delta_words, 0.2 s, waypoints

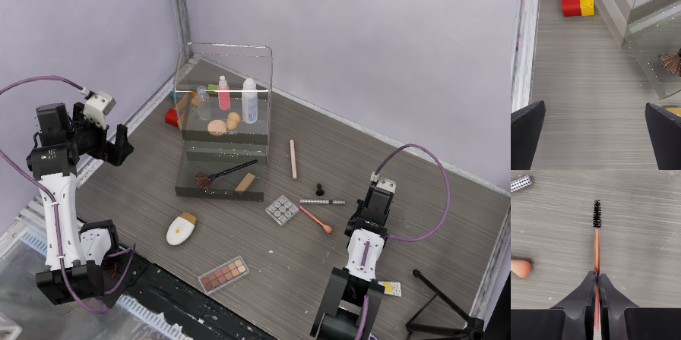R 288 1137 557, 26 77 59, 92 -1 -38, 4. L -342 940 701, 44 50 75, 86 1 -51, 89. Camera 1215, 0 84 54, 100 0 0

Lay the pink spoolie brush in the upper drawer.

R left 43 up 25 away 21 ccw 13 tipright 4 close 4 L right 0 tipaway 0 close 1
